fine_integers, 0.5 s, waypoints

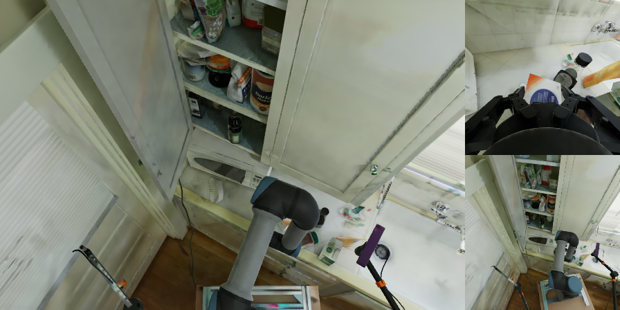R 551 -206 156, 37 -63 -69, -77 -62 15, 85. Camera 50 111 1729, 45 0 -89, 0 -100 0
55115,-20624,15557,23100,-10127,8835,8462

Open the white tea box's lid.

53951,-21485,19369,23089,-10150,8843,8500
